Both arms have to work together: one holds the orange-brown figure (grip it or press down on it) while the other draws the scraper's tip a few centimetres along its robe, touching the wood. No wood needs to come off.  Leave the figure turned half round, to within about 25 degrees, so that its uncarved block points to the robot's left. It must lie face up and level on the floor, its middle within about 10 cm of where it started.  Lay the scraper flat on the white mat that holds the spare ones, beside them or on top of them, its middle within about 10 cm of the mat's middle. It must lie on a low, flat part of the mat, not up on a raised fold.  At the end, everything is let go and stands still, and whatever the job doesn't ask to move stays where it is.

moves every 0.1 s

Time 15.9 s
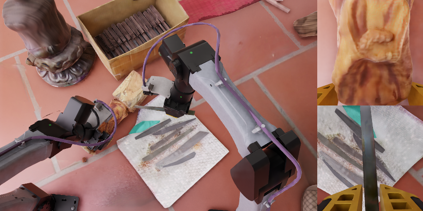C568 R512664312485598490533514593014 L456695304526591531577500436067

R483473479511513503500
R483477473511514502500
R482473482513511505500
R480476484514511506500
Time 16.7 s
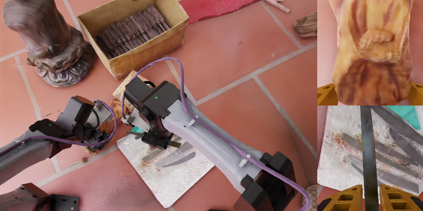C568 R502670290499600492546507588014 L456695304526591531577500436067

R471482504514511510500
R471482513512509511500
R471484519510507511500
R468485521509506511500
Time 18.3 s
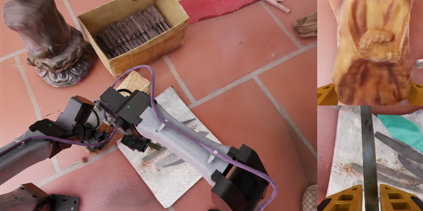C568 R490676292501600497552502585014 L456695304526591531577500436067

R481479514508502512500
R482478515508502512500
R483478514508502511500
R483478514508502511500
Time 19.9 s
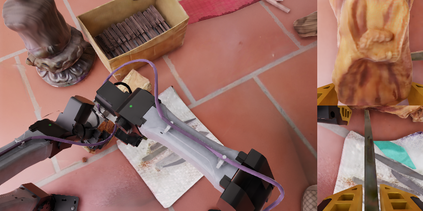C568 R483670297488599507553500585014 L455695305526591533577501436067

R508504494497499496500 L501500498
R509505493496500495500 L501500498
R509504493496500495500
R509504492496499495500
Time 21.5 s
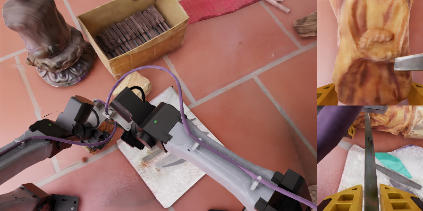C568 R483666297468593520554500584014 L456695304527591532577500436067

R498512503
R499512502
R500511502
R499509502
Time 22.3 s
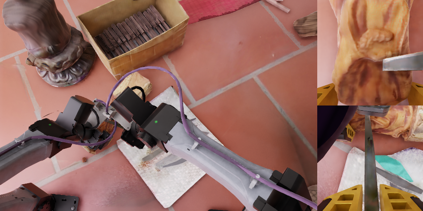C568 R483667298466592520553501585014 L456694304527591532577500436067

R501507500
R501506500
R501506499
R501505499
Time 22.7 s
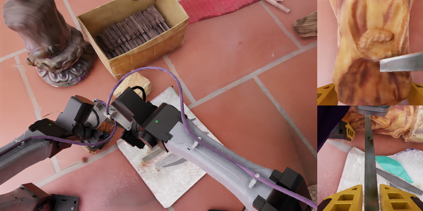C568 R483667298466592520552501585014 L456694304527591532577500436067

R501505499
R501504500
R500504499
R500503499
R501502500
hold
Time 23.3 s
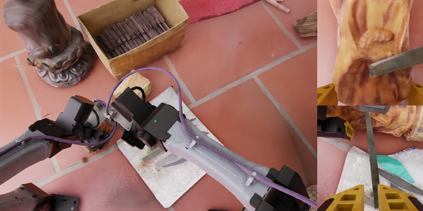C568 R483669298467592519552502585011 L456694304527591532577500436067

R501499500500500499506
hold
R500500500500500500506
R500500500500500500506
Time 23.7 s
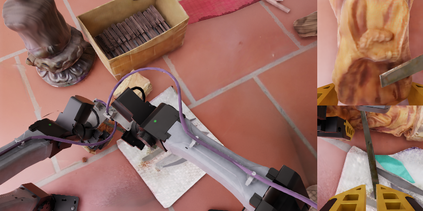C568 R483669298467593519552502585007 L456694304527591532577500436067

hold
R500500500500500500506
hold
R500500500500500500506
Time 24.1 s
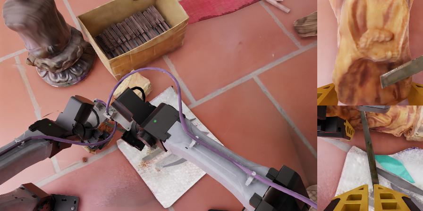C568 R483669298467593519552502585001 L456694304527591532577500436067

hold
R500500500500500500506
hold
R494498503502498504514
R487496506503497508507
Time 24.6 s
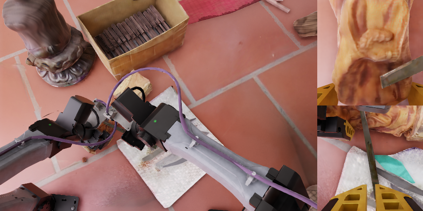C568 R483669298466592519552502585007 L456694304527591532577500436067

R481494508505495512500
R477490510506495515500
R487503509508491514521
R498514507509488512521
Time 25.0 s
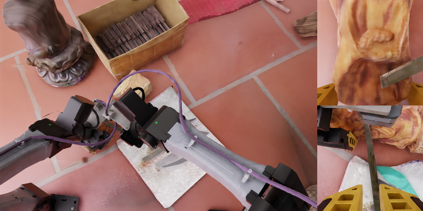C568 R480674299459589519548503588019 L456694304527591532577500436067

R507523506508488508522
R506516507509489508511
R495497509510491510506
R491497506509494509500
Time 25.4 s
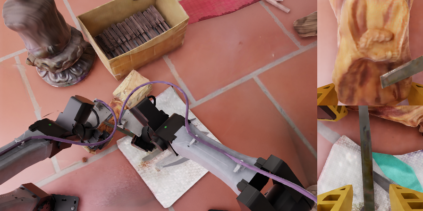C568 R486686299458589517541502591035 L456694304527591532577500436067

R490498504506496507500
R492503502504497505500
R493505500503497504500
R494507500502498503500
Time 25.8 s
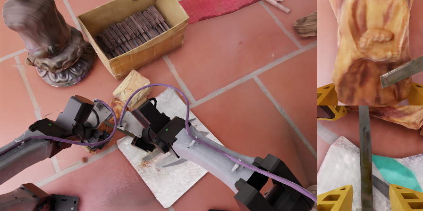C568 R486688299456588518539500592035 L456694304527591532577500436067

R495509499501498502500
R495506499
R494505499501498503500
R494504500501498503500
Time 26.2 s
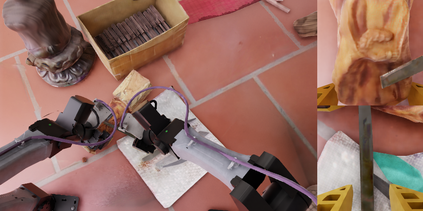C568 R486691299457588518539500592035 L456694304527591532577500436067

R494505499
R495506498500498502500
R496505498
R495503498
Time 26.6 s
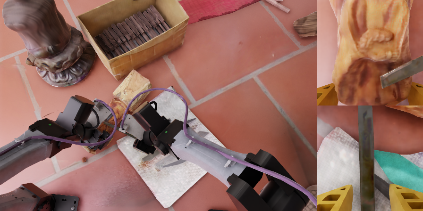C568 R487693298457589517539501592035 L456694304527591532577500436067

R495501499
R494499499
R494499499
R494499499
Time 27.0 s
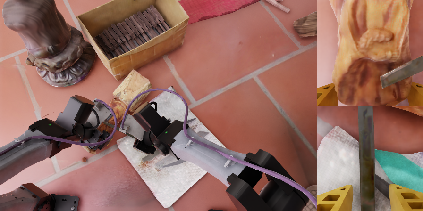C568 R487693298457589517538501592035 L456694304527591532577500436067

R495499499
R496499499
R497499499
R498500499
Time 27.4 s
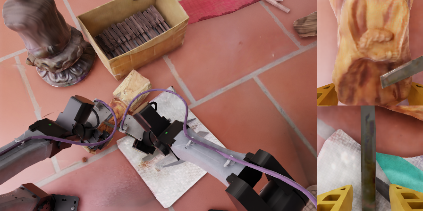C568 R486693298455588517538501593035 L456694304527591532577500436067

hold
hold
hold
R500500500499501499495
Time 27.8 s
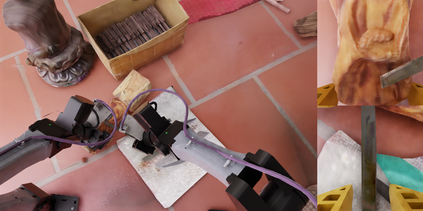C568 R486693298455588517537501593035 L456694304527591532577500436067

R500500500499501499495
R500500501500501499494
R500499501500501500494
R500498501500501500494
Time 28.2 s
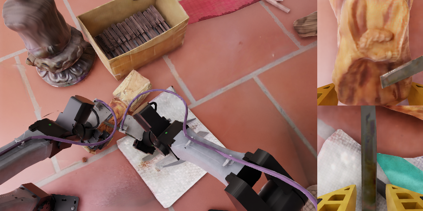C568 R486694298455588517537501593027 L456694304527591532577500436067

R500498501500501500494
R500498501500500500494
R500498501500500500494
R500498501500500500494
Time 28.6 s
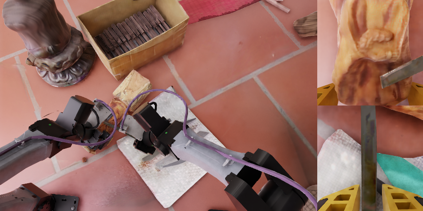C568 R486694298455588517537501593018 L456694304527591532577500436067

R500498501500500500494
R500498500500500500494
R500498500500500500494
R500498500500500500495
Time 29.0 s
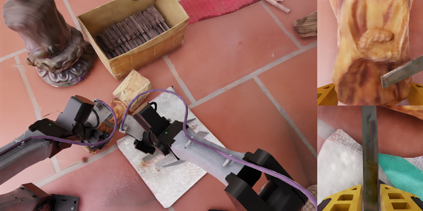C568 R486694298455588517537501593015 L456694304527591532577500436067

R500498500500500500495
R505500497498501496507
R510501493496501493500
R513497492495502491500
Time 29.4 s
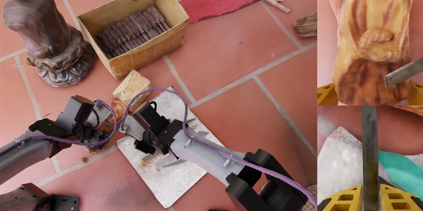C568 R486693297457589515538503593014 L456694304527591532577500436067

R515494491495503489500
R515490492495504487500
R515487492495505485500
R513484493495506484500
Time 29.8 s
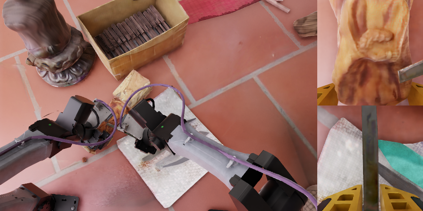C568 R489689296466594511540504592014 L456694304527591532577500436067

R512485493494506483500
R512487493494507482500
R513491492493507481500
R509492495494507483500
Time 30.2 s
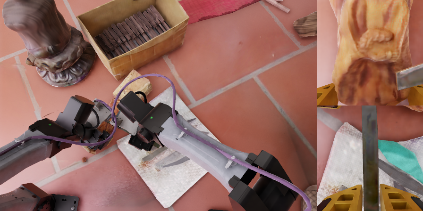C568 R488682296478597507545503589014 L456694304527591532577500436067

R503491498495507486500
R501495500497506489500
R502499499498505491500
R504503498498504492500
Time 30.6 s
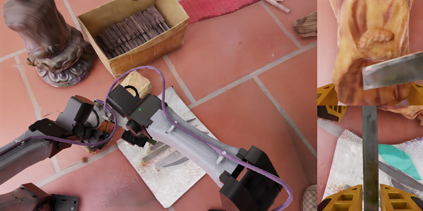C568 R485679298483598506549503587014 L456694304527591532577500436067

R504505498499503494500
R504505499499503495500
R504504498500502496500
R503504499500501496500
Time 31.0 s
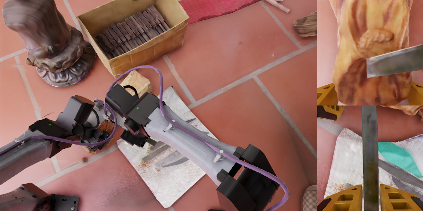C568 R486679298485599505550503586014 L456694304527591532577500436067

R503504499501501496500
R503504499501501496500
R503504499500501497500
R502503500
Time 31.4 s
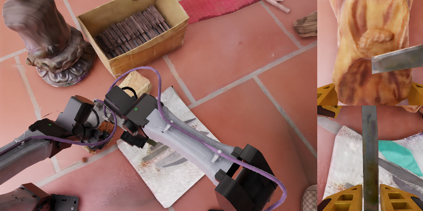C568 R486680297488599505551502586014 L456694304527591532577500436067

R502501501
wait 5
R500503500
R500507499
R500510498
R501513498
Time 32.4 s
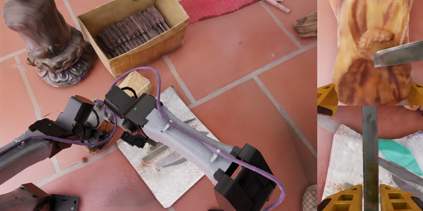C568 R486680297489599505551502586015 L456694304527591532577500436067

R502515497
R501515497
R500513499
R500512500
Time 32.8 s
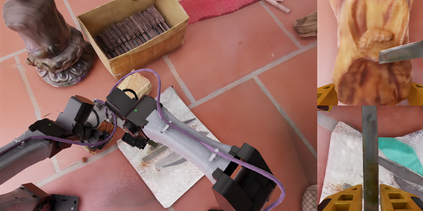C568 R487682297489599504551502586015 L456694304527591532577500436067

R501511501
R503511502
R505511504
R506511505500501500500
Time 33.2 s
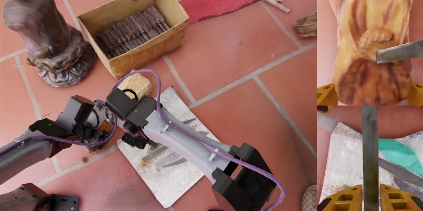C568 R487682297489599505551502586015 L456694304527591532577500436067

R508510507
R510510509
R511510509
R511511509500501500500
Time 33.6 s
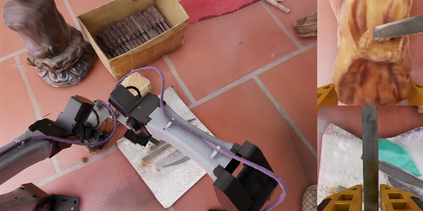C568 R488683300489599506553501585015 L456694304527591532577500436067

R511511508
R510510508
R508509506
R508509505499499500500
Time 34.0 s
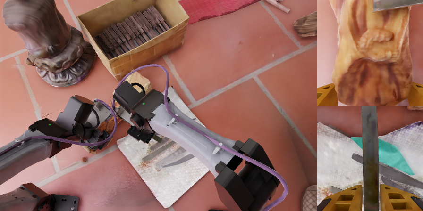C568 R490683302489599506555501584015 L456694304527591532577500436067

R508509505499499499500
R508509505
R508509505499500500500
R506508504
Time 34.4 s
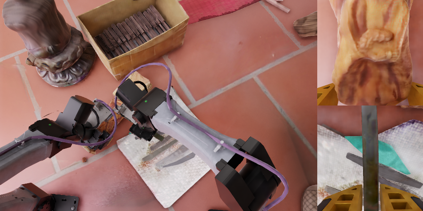C568 R492683303489599506556501583015 L456694304527591532577500436067

R506508503
R504508502
R503508501
R503508500
R503508500
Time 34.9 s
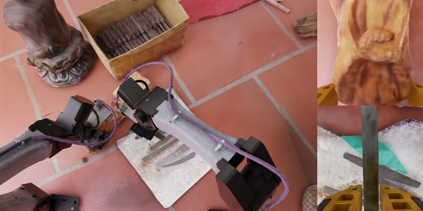C568 R493683304489599506556501583015 L456694304527591532577500436067

R503508500
R502508500
R502506499
R502504498
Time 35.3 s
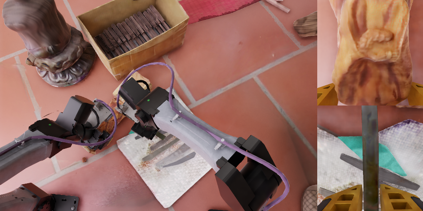C568 R493685305489599507555501583015 L456694304527591532577500436067

R502503498
R502502498
R501501498
R501501498
R501501498
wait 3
R502501498498500498500
R503501498497500496500
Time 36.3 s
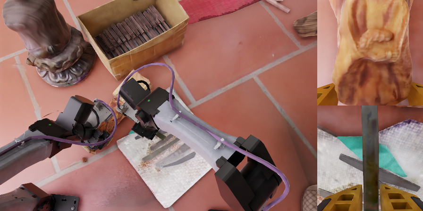C568 R493685305488599507555501583015 L456694304527591532577500436067

R503501497497500495500
R504499497497500495500
R503495497498500496500
R501492498499500497500
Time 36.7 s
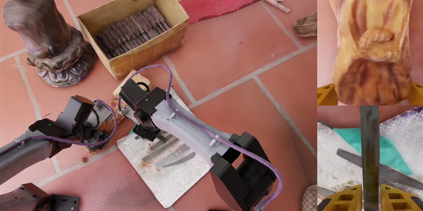C568 R495688303493600502555502583015 L456694304527591532577500436067

R497491499
R494491500502499499500
R491491498
R490491498502499499500
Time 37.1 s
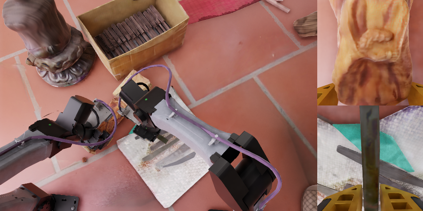C568 R495688302494600501555503583015 L456694304527591532577500436067

R488491495502498500500
R486491494502498500500
R486491493502498501500
R486491494502498501500
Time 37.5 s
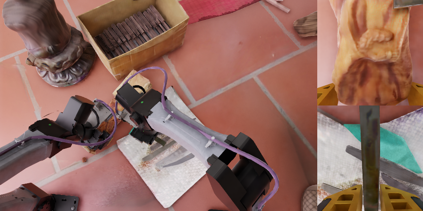C568 R493688300495600500553503584015 L456694304527591532577500436067

R486491494503498501500
R486492494503498501500
R488492496503499501500
R488492497503499501500
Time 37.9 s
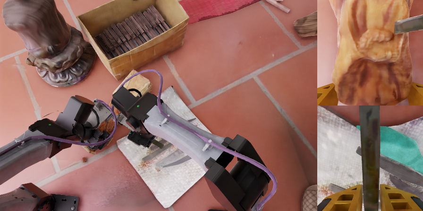C568 R491688298495600499552503586015 L456694304527591532577500436067

R489492497503500501500
R488492497503499501500
R488492497503499501500
R489492498503499501500
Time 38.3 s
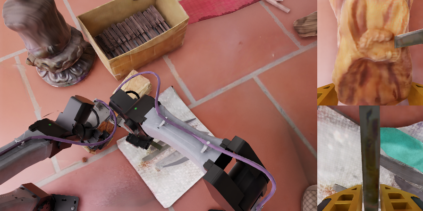C568 R490688297495600499551503586015 L456694304527591532577500436067

R491492500503500501500
R492492501503500501500
R492492502503500501500
R492492502503500501500
R492492502503500501500
R493492502503500501500
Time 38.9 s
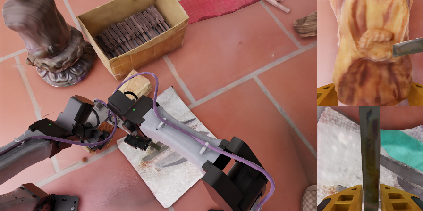C568 R489688296495600500551503586015 L456694304527591532577500436067

R495493503
R498495503
R500497502
R501498501
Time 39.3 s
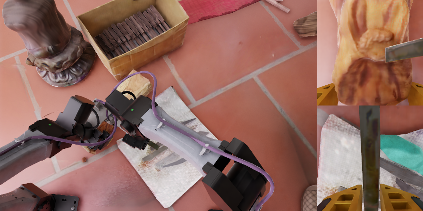C568 R488687297495600501551501586015 L456694304527591532577500436067

hold
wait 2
R500497499
R501494499
R508490496
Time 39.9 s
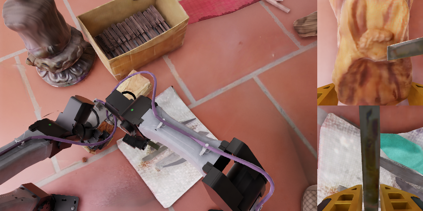C568 R488687296495600501551501586015 L456694304527591532577500436067

R514485492501499502500
R525482487501497501500
R537479482500494500500
R529481487501494501500
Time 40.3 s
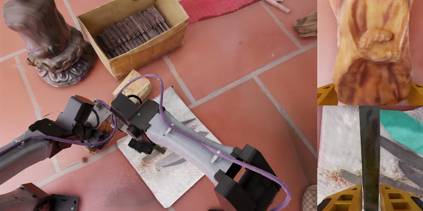C568 R494684292496600501549501587015 L456694304527591532577500436067

R532487490501490500500
R537495491500486498500
R542501491500480496500 L497500501500502500490
R541500494500475496500 L494500501500503500490
